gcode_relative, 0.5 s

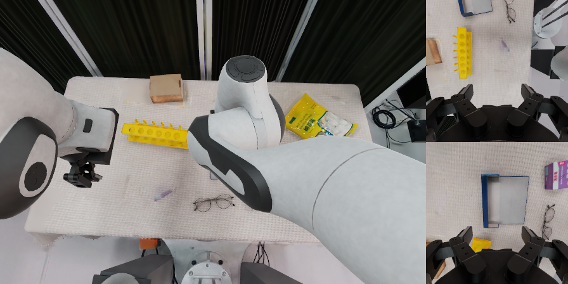R 474 -17 150, 0 4 -100, -98 -18 -1, 85. L 338 258 311, 4 -1 -100, -100 -3 -4, 85. Camera 197 12 834, 35 1 -94, 8 -100 2

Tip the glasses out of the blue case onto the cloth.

T1 G91 G1 X-31.3 Y4.8 Z20.6 A-0.1 B-0.2 C0.0 S84.9
